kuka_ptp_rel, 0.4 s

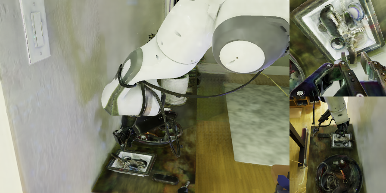R joints 6 60 -36 -95 62 153 -30, 631 -339 94, 23 -15 -96, 58 82 1, 29. Camera 405 508 622, 17 -92 -36, -98 -18 0

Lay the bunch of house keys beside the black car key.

PTP_REL {A1 -1.78, A2 1.45, A3 0.92, A4 3.62, A5 -0.80, A6 -0.27, A7 -3.29}
GRIP(29.2)
